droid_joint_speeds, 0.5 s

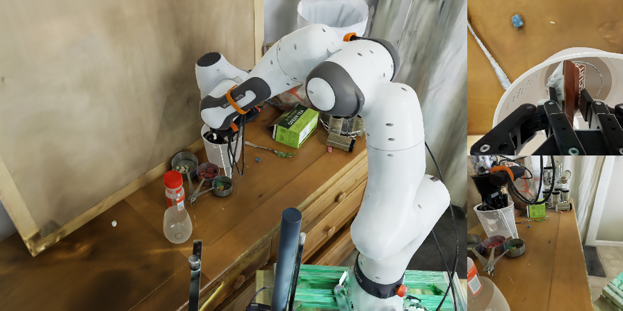R joints 41 21 5 -115 -15 133 17, 440 406 51, 8 -12 -99, -63 77 -14, 29. Camera -651 330 1091, 71 3 -71, 5 -100 0

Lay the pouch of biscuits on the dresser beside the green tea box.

[0.00, 0.00, 0.01, 0.02, 0.01, -0.04, -0.01, 0.69]
